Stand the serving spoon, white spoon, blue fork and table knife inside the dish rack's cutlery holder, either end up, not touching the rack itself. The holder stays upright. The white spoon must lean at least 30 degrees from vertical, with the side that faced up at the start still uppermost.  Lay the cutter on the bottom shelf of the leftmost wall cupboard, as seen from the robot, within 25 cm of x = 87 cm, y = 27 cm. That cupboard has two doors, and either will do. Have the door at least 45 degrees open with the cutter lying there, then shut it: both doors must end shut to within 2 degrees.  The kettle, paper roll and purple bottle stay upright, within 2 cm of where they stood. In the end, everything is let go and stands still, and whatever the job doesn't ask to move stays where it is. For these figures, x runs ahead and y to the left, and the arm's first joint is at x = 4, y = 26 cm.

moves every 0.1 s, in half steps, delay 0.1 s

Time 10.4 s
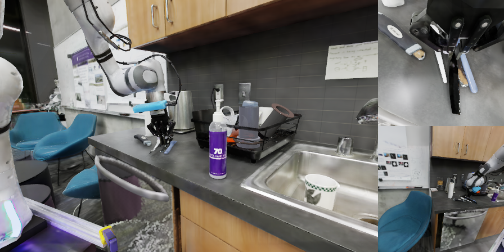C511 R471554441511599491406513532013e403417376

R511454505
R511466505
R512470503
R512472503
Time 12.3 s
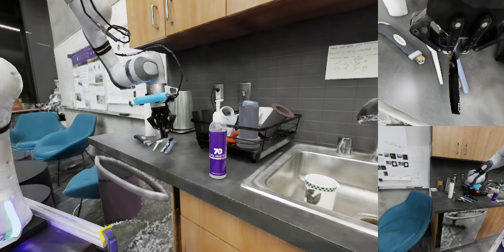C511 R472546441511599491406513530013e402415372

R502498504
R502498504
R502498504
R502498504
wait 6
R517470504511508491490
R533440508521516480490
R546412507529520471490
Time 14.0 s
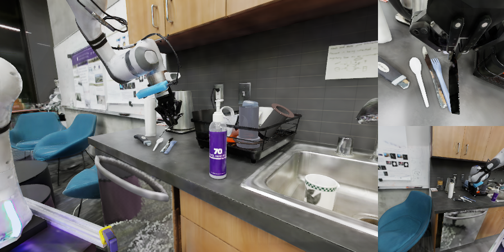C511 R484531447531595506415525546013e400412364

R533396491536524471490
R533400493536524471490
R532400495536524471490
R533400498538524472490
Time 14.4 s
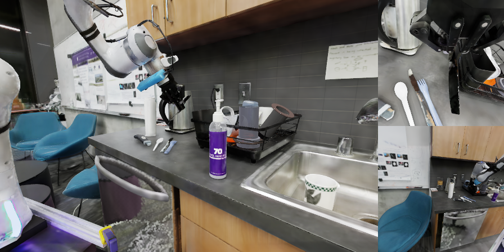C511 R493515448548586517426529560013e398410354

R534400499538524472490
R538398501536524471490
R543396505537524470490
R551402510537524470490
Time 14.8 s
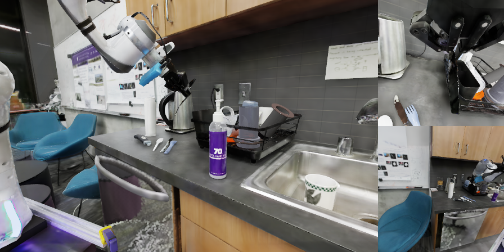C511 R499500448563573525439528574013e396409349

R559410513537524470490
R565432515534524470490
R565450517531522472490
R561470517524518478490
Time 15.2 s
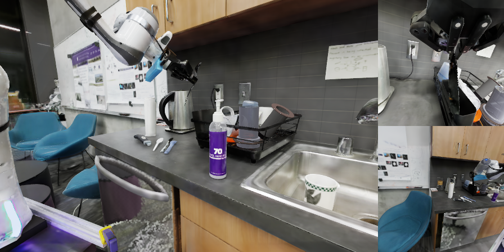C511 R508487449577557528453522585013e395409349

R556486521519514482490
R550496519516512487490
R544500517512510489490
R538500516509508489490
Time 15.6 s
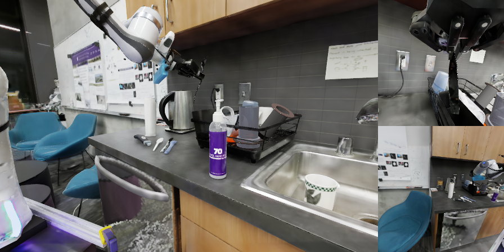C511 R515484450584546528461516591013e397410352

R532500514508506491490
R527500513507506490490
R525500512506506492490
R524500511506504492490
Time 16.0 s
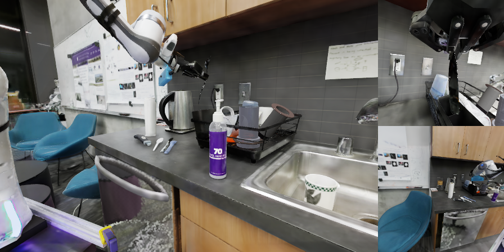C511 R519484451587542527465514593013e399410356

R519500511504504493490
R516500508503502495490
R510500507
R506500506
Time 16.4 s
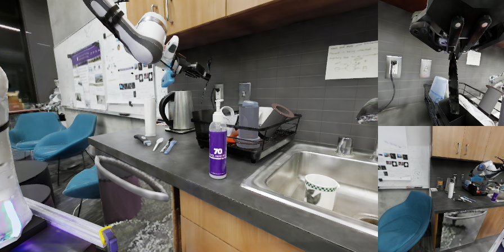C511 R521484452588539526467512594013e400411357

R504500505
R504500505
R502500504
hold
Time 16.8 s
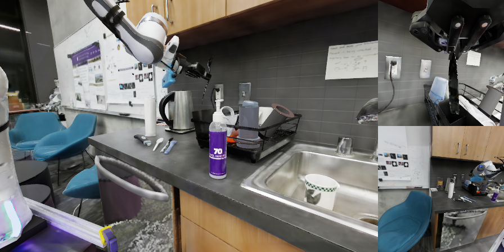C511 R522484452589538526467512594013e401411358

hold
hold
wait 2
R527504511
R555508522
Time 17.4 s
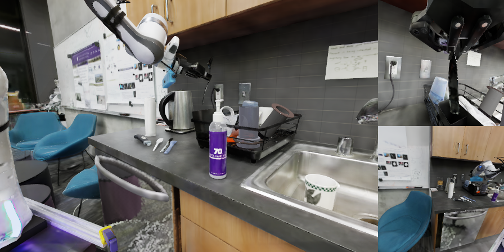C511 R522484453589538526467512594013e401411359

R559510523
R563536518499500502490
R559560513
R542582502
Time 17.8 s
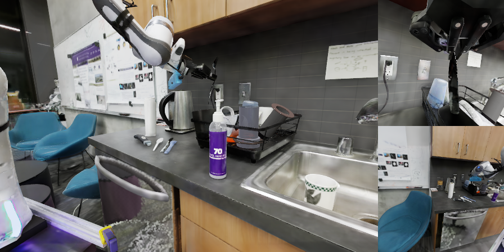C511 R528485455590536525469513594013e404413363

R529594493
R517594489
R510582485
R507564486
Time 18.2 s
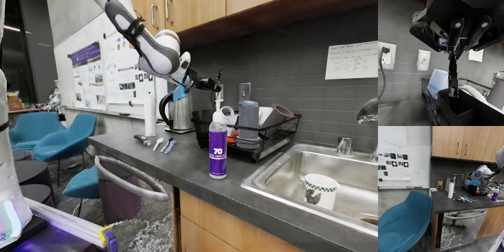C511 R533499455589537525468513594013e410417370

R506540487
R505530489
R503526488
R503526488
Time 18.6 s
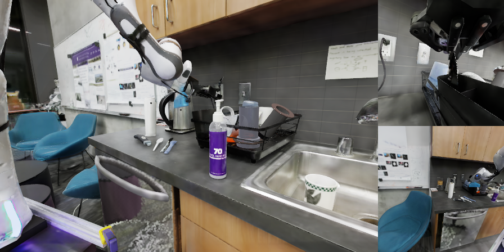C511 R534506454589538526467513594013e412419373

R503526488
R502526487
R501524488
R499522487
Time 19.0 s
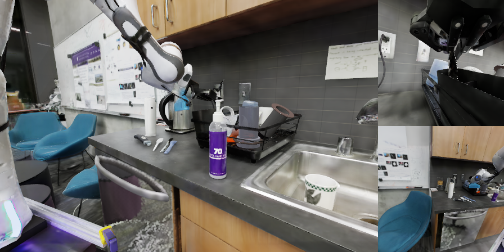C511 R534510453589537526467513594013e413419374

R500522486
R499516487
R499512487
R499506487
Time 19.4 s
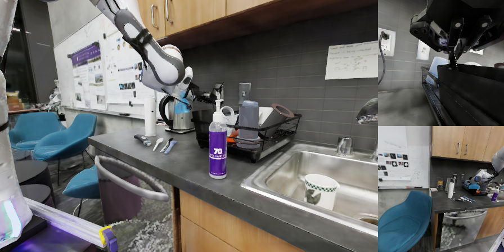C511 R534512453589537526467513594013e414420375

R498504489
R499502487
R498502489
R498502489
R497502491
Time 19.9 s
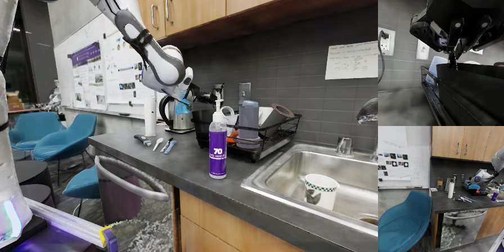C511 R535513453589537526468513594013e414420375

R494502494
R493500496
R494498498
R495496497
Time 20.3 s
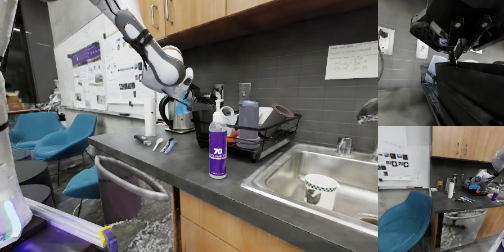C511 R535513452589538525468513594013e414420375

R497496498
R497496498
R497496498
R498498499
hold
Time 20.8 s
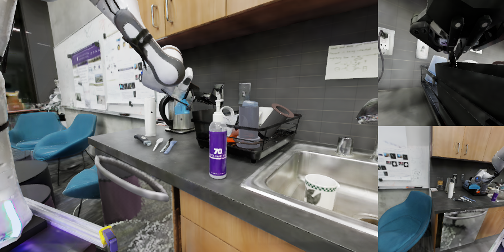C511 R534513452589538526468512594013e414420375

hold
hold
hold
R500500500500500500521
R500500500500500500521
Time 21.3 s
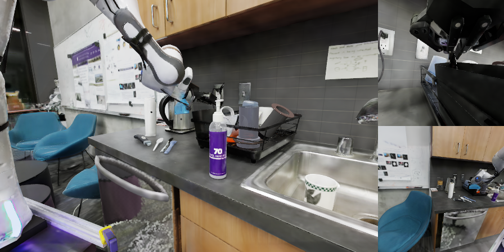C511 R534513452589538526468512594013e414420374

R500500500500500500520
R500500500500500500512
hold
hold
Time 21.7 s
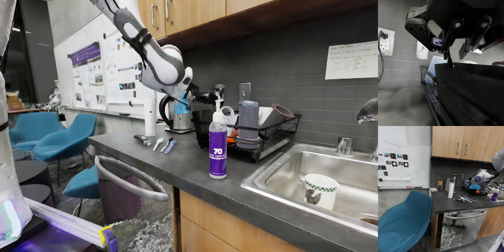C511 R534513452589538526468512594033e414420374

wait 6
R467480492497500501500
R433458484496498502500
R408454487487492513500
R394456489478486522500
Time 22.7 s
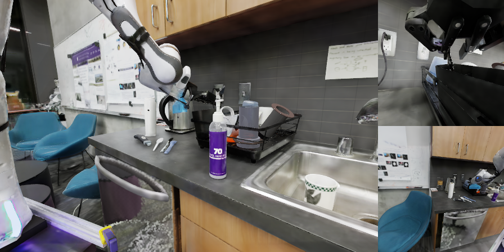C511 R530511451588539526466513593033e412418372

R400474495472480527500
R413488500468478529500
R425502500464476532495
R432512505463476533495
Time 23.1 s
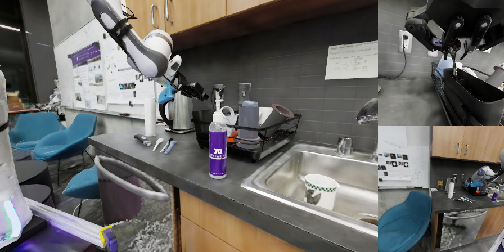C511 R516507452579554529455520587033e405413364

R439516505466476530495
R453514502474480524500
R451518501473480525500
R453520498473480525500
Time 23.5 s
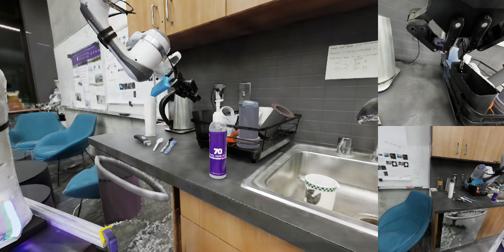C511 R509508453569567527444526579027e403412361

R461518498477482520500
R456522497473480523500
R453530490468480527500
R450538488464478532500
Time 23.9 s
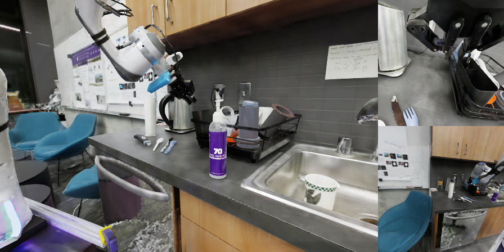C511 R503511454557578525432528568027e402411360

R446544488463476533500
R447548486462474535500
R452550485462474535500
R459550489464474536500
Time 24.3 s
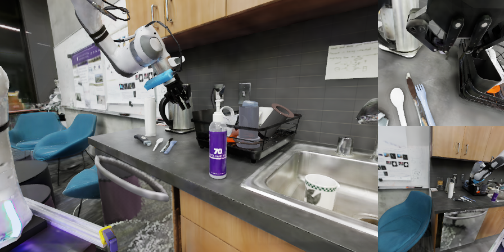C511 R495517451541590516420527554027e401411361

R466552494464474536500
R468558498464474536500
R469562503464474536500
R469564506463474538500
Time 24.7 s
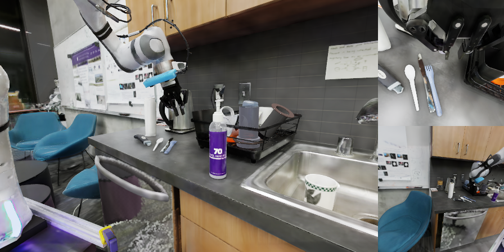C511 R489524447525597503410522538027e402412364

R473562508467476535500
R476554510471480533500
R482546512476482529500
R488532514483488522500
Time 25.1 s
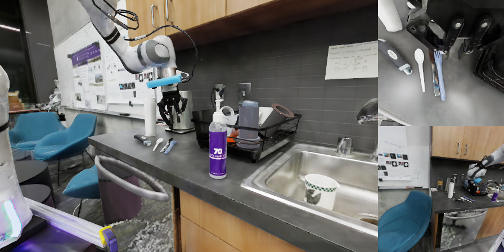C511 R484531445512599490404515524027e405415370

R490526515487492520500
R491524513488494518500
R489522512488494518500
R488522514489494517500
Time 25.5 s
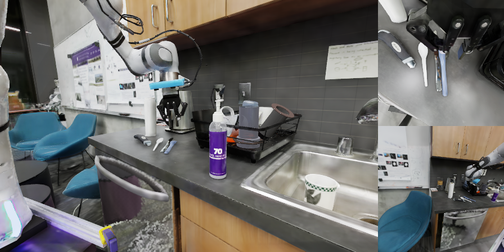C511 R482535444505598481402509517027e408418375

R488524514489494517500
R488524514489494517500
R490520515492496516500
R494514516496498514500
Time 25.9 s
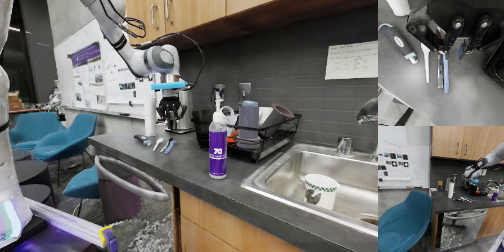C511 R481538443502597476401505512027e409419377

R496510517498500511500
R496506517499502509500
R497506515499502509500
R496506514499502509500
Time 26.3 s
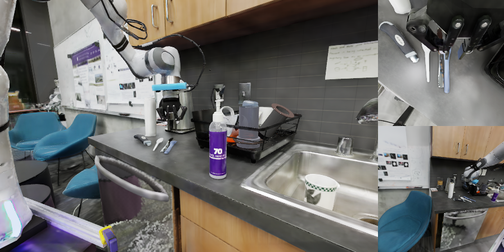C511 R480538444500597474401503511027e410420379

R498506513500502507500
R501506510
R501504506
hold
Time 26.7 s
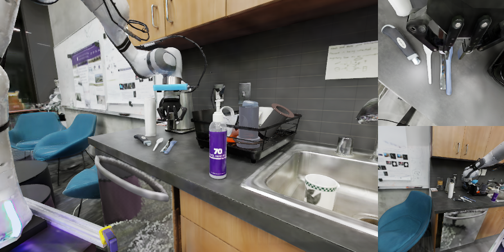C511 R480539445497597474401500512027e411421380

hold
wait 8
R497524491500496500500
R497546486500492500500
R497558483500490500500
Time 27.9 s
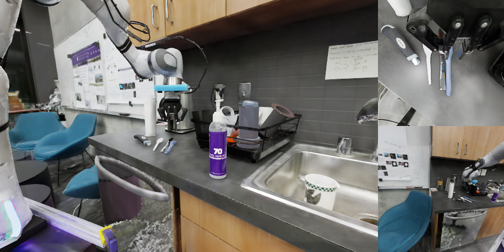C511 R480540445496596474401499511027e412422381

R500566486501490498500
R503564488502492497500
R506556492501492496500
R506542494501494496500
